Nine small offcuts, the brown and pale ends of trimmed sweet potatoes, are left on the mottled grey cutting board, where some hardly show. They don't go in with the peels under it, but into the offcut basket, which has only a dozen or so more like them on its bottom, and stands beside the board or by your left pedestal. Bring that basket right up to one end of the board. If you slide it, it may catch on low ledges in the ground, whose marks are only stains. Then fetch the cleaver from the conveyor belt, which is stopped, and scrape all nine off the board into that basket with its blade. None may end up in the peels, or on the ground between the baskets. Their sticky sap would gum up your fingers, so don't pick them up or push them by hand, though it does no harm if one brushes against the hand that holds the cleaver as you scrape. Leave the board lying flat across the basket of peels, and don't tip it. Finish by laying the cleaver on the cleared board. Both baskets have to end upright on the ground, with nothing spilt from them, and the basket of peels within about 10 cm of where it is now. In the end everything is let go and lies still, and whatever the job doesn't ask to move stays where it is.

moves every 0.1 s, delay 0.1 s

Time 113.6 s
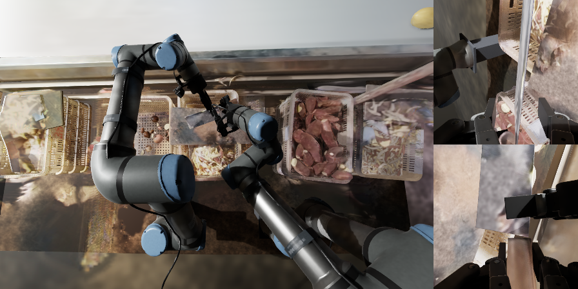C583 R501672314462579548462439570028 L489677309546559433487578561046

L352463514
L399475506
L413477497
L440483494
L448486496
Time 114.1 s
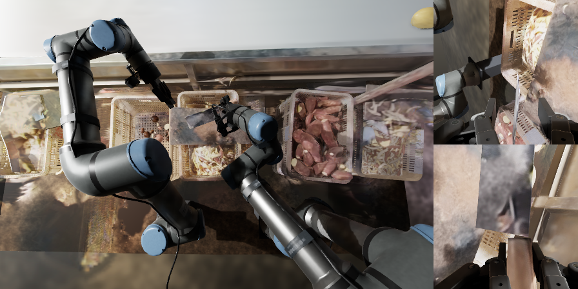C583 R501672314462579548462439570028 L437664313546559434487578561046

L487497499
hold
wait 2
R498511501496501500490
R493539502485503500490
R488574502470507499490
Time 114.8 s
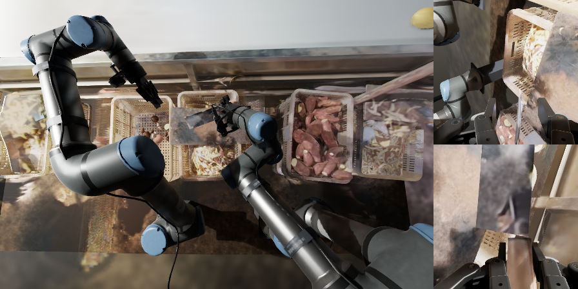C583 R500675314462580546463441572028 L434663313546559434487578561046

R488599498459511499490
R492603493455514499490
R497591489460514499490
R499561491472511499490
R500529495487506499490
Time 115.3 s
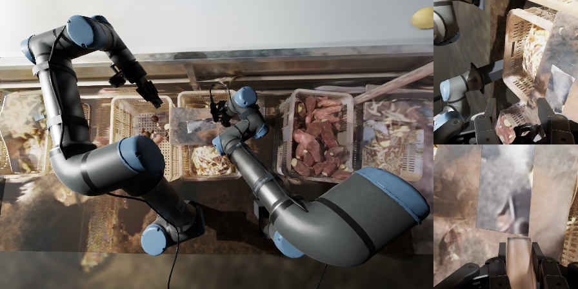C583 R496717312467594496480497598028 L434663313546559433487578561046

R500508499496502500490
hold
hold
hold
hold
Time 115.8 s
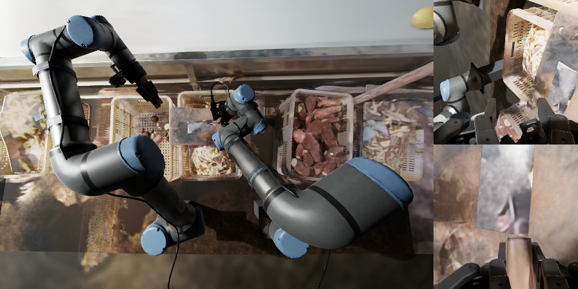C583 R496718312467594494481500598028 L434663313546559434487578561046

R501502500
R501502500
R500502500
R500502499
R500503499
R500503499
R500503500
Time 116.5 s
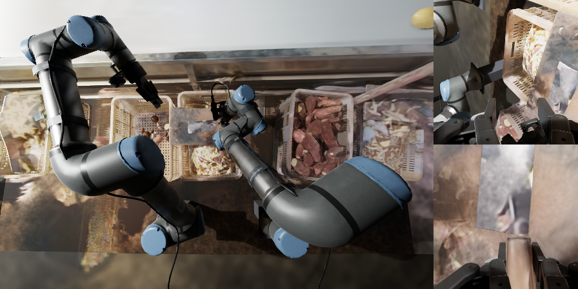C583 R496719312467594494481500598028 L434663313546559434487578561046

R500503499
R500503499
R500503499
R500503500
R500503499
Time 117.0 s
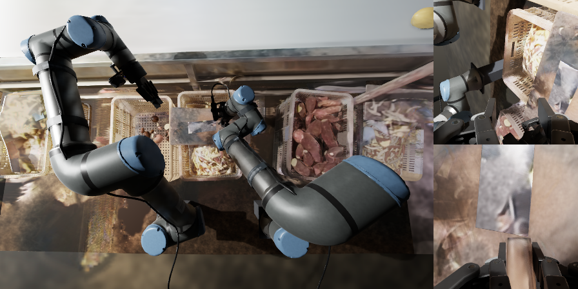C583 R496720312467594494481500598028 L434663313546559434487578561046

R500503499
R500503499
R500503500
R500503499
R500500500
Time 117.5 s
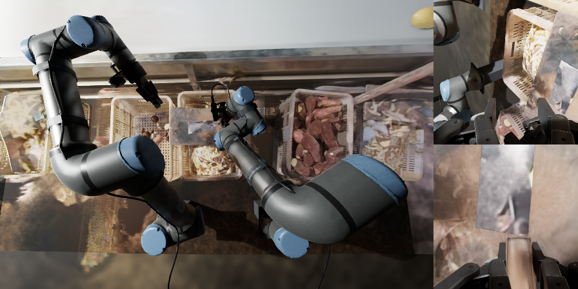C583 R496721312466594494481500598028 L434663313546559434487578561046

hold
R501499499
hold
hold
R500499500500500500528
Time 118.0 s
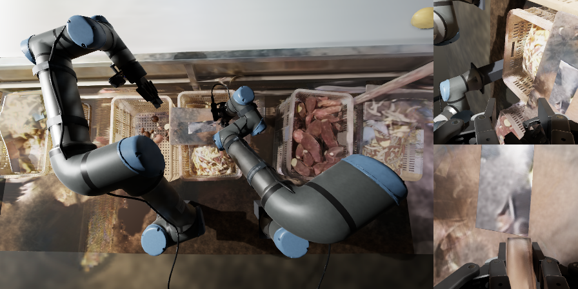C583 R496721311466594493481500598028 L434663313546559434487578561046

R500499500500500500528
R500483500500500500528
R501466500500500500521
R508448498500500500508
R515444495
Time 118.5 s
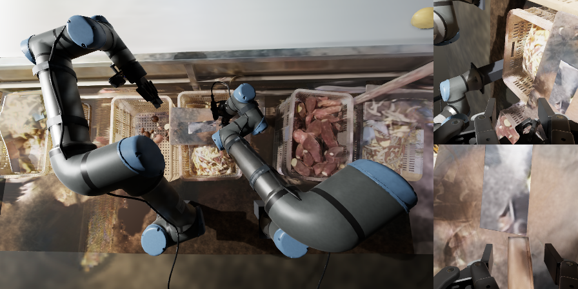C583 R497714311467594493481501598056 L434663313546559434487578561046

R523442492
R526443491
R529444491
R528444491
R524452493
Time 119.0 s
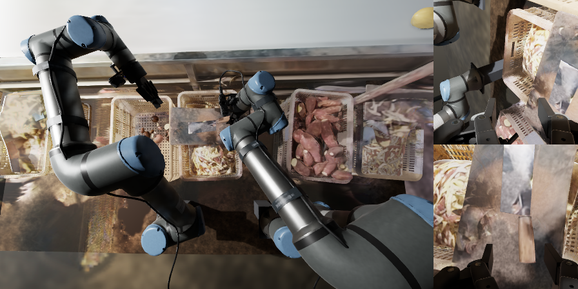C583 R509686307467594493481501598056 L434663313546559434487578561046

R520460494
R511478497
R505490498
hold
hold
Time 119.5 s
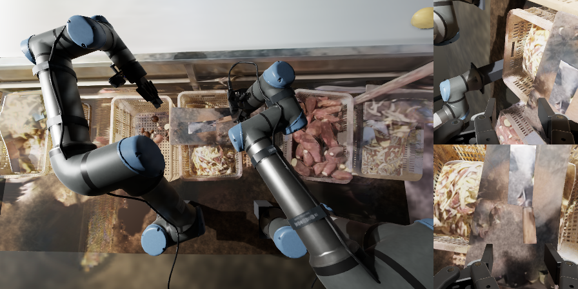C583 R514676305467594493481500598056 L434663313546559434487578561046

hold
hold
hold
hold
hold
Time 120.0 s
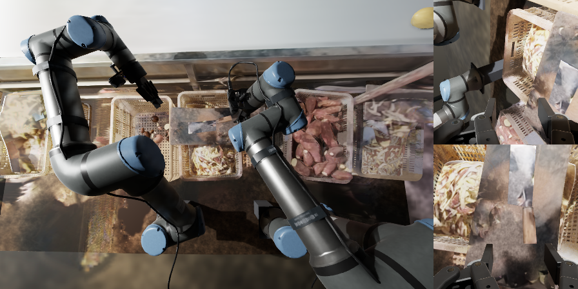C583 R514676305467594493481500598056 L434663313546559434487578561046

hold
hold
hold
hold
hold
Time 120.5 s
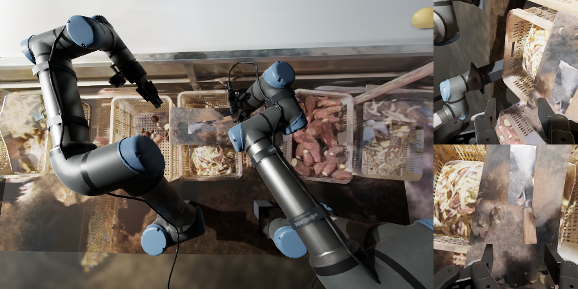C583 R514676305467594493481500598056 L434663313546559434487578561046

done
